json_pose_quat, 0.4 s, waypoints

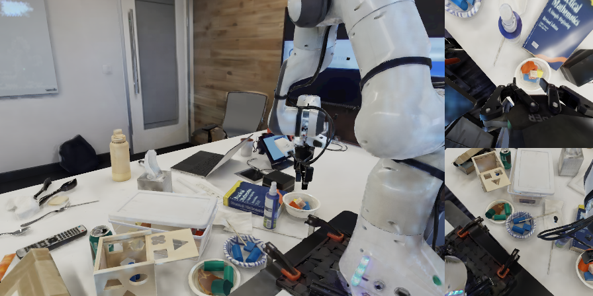R 379 -328 158, -4 -1 -100, 79 -62 -2, 65. Camera -105 556 632, 69 -65 -33, -68 -74 3
{"arm": {"position": [0.379, -0.328, 0.158], "rotation": [0.001, -0.899, -0.438, 0.020], "gripper": 0.065}}

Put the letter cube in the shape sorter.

{"arm": {"position": [0.394, -0.380, 0.121], "rotation": [0.009, -0.900, -0.435, 0.014]}}
